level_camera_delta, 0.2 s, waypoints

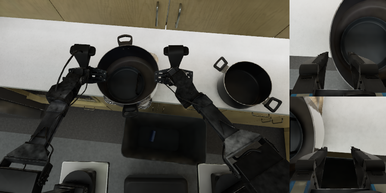R 94 721 269, 1 93 37, 100 0 -3, 43. L -242 704 285, 3 88 48, 100 1 -6, 35. Camera 970, -3 97 25, 100 3 0

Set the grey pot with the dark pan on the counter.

R458497506506502500499 L484518497499498501501
